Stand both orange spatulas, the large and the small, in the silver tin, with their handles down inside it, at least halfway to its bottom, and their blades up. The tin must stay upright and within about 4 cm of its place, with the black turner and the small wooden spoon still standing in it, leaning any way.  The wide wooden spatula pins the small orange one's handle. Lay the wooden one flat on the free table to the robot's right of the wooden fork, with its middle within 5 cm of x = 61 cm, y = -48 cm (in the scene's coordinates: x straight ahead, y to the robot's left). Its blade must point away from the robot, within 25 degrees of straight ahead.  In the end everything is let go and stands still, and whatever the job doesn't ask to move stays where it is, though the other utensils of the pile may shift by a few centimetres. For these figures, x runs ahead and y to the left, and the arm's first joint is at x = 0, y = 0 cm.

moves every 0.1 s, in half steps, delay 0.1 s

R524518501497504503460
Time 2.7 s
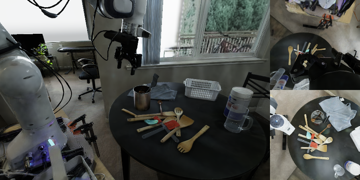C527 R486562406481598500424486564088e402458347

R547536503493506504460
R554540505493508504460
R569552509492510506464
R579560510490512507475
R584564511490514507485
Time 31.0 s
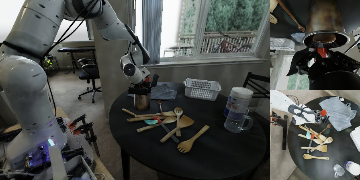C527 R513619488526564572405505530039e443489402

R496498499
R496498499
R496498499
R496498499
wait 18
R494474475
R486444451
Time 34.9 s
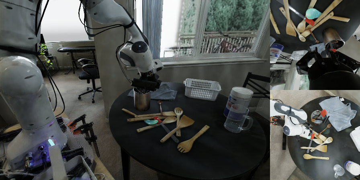C527 R526603444525584548413498549039e436472383

R547524434486516512500
R554532427485516513500
R546532444489512512500
R547544445488512513500
R553550448486514512500
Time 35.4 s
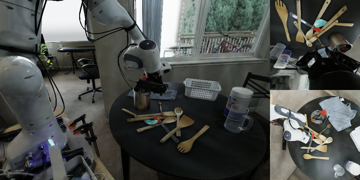C527 R533605431523589538417497556039e439472382

R564556445485516513500
R557548461487512510500
R560556463486512512500
R561562462486512512500
R567570456483514512500
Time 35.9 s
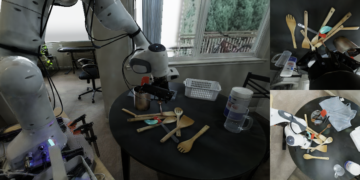C527 R540612420519594529423497563039e443476384

R562560465486510509500
R562568468485512510500
R562574468483512512500
R562578468482512510500
R557572472483510509500
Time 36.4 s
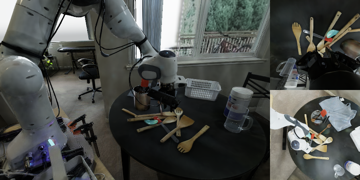C527 R547622411515597519428497570039e450484389

R552568481487508507500
R546560486490504504500
R542552491492502503500
R538544492494502503500
R534538494494502503500e528544511
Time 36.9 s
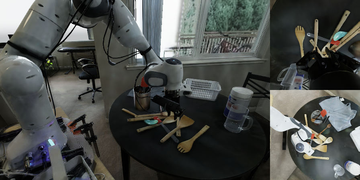C527 R552632407512599513432499573039e456493394

R531534494
R530530495
R527530498499502504500
R525532500
R524530501
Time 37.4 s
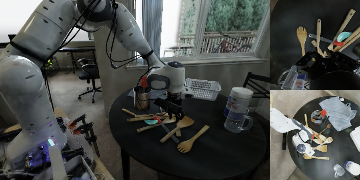C527 R554636405511599510433500574039e458496395

R521526504
R520522505
R517518508
R517514508
R514514508
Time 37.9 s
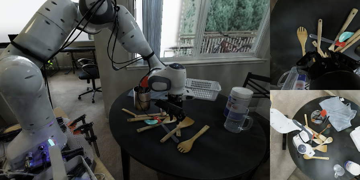C527 R555637404511599509433500574039e459498395

R516514507
R514514505
R511512503
R506508503
hold
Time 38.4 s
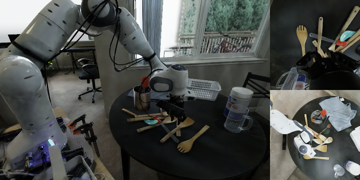C527 R557639405510599510433499574039e461500395

hold
R499496501
R497494500
R496496499
R496496499
R496496499
R496496499
R496496499
R496496499
R496496499
R496496499
R496496499
R496496499
R496496499
R496498499
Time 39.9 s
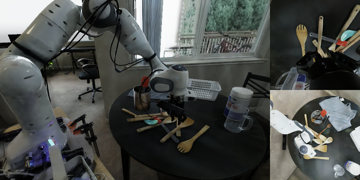C527 R557640405510599510433499574039e461501395

hold
hold
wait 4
R507524507
R514548514
R514548514
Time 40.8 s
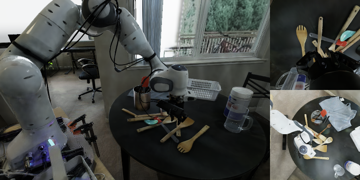C527 R556640405509599510433499574039e461501395

R524562515
R533566515
R537566513
R538560512500504494500
R536556509500504494500
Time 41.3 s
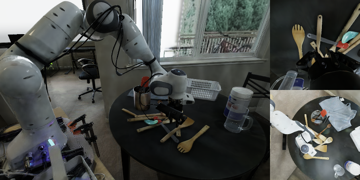C527 R556647407507599509432498573039e463506397

R534548508500504494500
R533544506501504493500
R531542505501504493500
R531538505501504493500
R530538504501504493500
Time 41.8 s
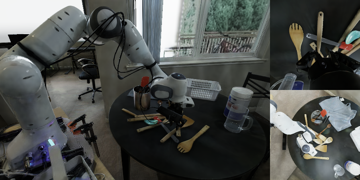C527 R557652408507599509433499574039e465510398

R530538504501502493500
R527534504503502494500
R527530504503502494500
R527524504501502493500
R527522504501502493500
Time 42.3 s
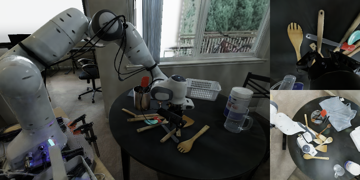C527 R557654408507599509433498574039e466513398

R526522502501502493500
R526522502501502493500
R521520501
R514516500500500497461
R510508501501500499461
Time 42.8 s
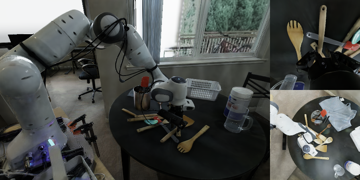C527 R559656408510599509434500575037e467515398

R504500501501500499466
R501496501500500500476
R499494501500498500481
R497496500500498500482
R494496500500498500482
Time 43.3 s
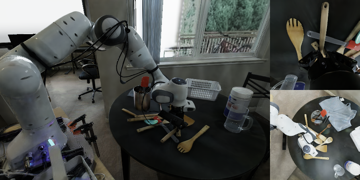C527 R561657408510599509434500575019e467516397

R494496500
R496496499
R496496499
R496496499
R496496499
R496496499
R496496499
R496496499
R496496499
R496496499
R496496499
R497498500
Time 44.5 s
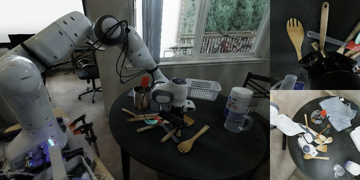C527 R560657408510599509433500574019e467516397

hold
hold
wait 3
R501464499
R503426497
R522400474
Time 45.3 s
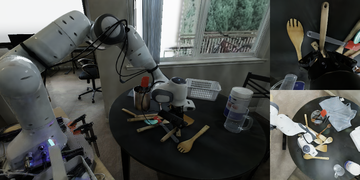C527 R560656408511599510433500575019e467515397

R539384448
R545414427497502506490
R551450416497502509490
R552484414497500509490
R541504437497498509490
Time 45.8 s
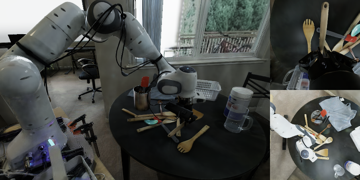C527 R569639400513599511435501576019e466506393

R550512442497498506490
R560516444496498504490
R571518438496498504490
R560520449496498504490
R564520442496496504490
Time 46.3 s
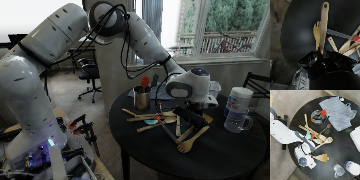C527 R577638388513599511436500577019e471509386

R567520439494496506490
R574520432494496506490
R561520445494496506490
R563530444494498506490
R564538442494498506490
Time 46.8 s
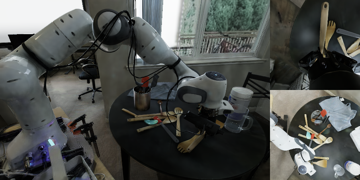C527 R586638377513598512437499577019e476515380

R567544439494496506490e541600445
R553564451494496506490
R539576468494498506490
R527582487497498506490
R517568500497498506490
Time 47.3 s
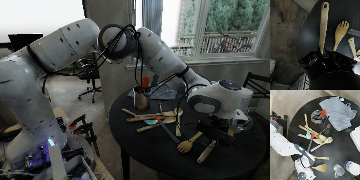C527 R594644367513599511436500577019e481525373

R513560507497498506490
R510550507497500506490
R509546505
R507542504
R506540503
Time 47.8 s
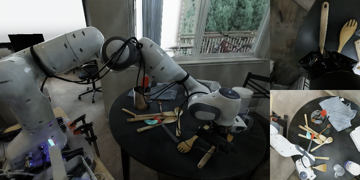C527 R596652367513599511435500576019e482533371

R503536503
R503536503
R503536503
R503536503
R503532503
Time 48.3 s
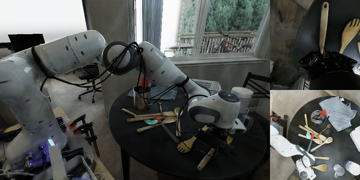C527 R596655367513599511436500576019e483536371

R501528504
R501522504
R500520503
R500520503497500506520
R500520503497500506520
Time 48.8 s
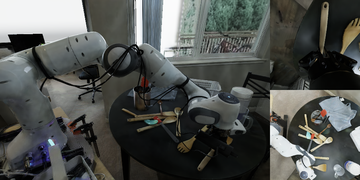C527 R596656367512599511436500577019e483538370

R501516504497500503520
R506508506499500501511
R507500507
R507494507
R504494504
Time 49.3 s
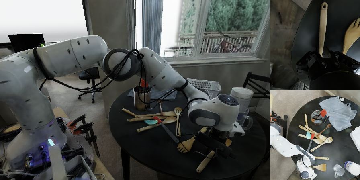C527 R596659367510599509436499577039e483541370

R501496501
hold
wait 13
R497464500497494500500
R497428500496490501500
R486398509490476502500
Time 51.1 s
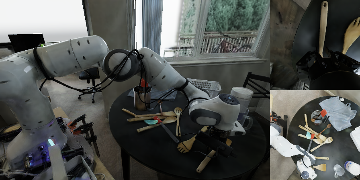C527 R597658367511599509435500576039e483540370

R473378516487464504500
R451378531483456506500
R433386538482452507500
R417402545480450506500
R406414549479450507500
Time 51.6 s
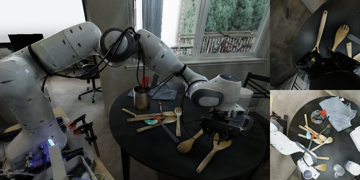C527 R594639372508600502420505560039e480526376

R402426550480452506500
R405436550482454505500
R424450535487464502500
R429456534489464500500
R431460534487462499500
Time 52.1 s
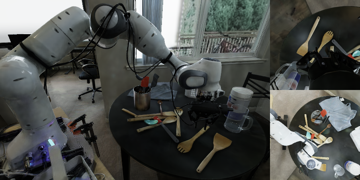C527 R580629383503600492406506534039e471510387

R443466528489468497500
R439470538489466497500
R434474545487462499500e447442524
R447478538489466497500e455450518
R444484544490464496500
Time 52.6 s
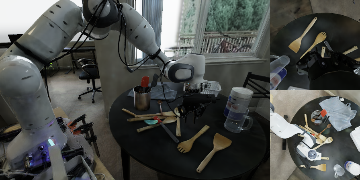C527 R568626390503599484401505513039e464502393

R440490551491462497500
R450492543494466497500
R447502549491464497500
R447508552491462497500
R457508545493468496500
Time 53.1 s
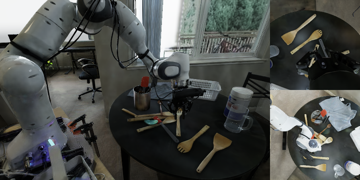C527 R557627399505597476400503492039e457498398

R458516546491466497500
R464520543491466497500
R471522539493466499500
R485514527497476497500
R493518524499480496500
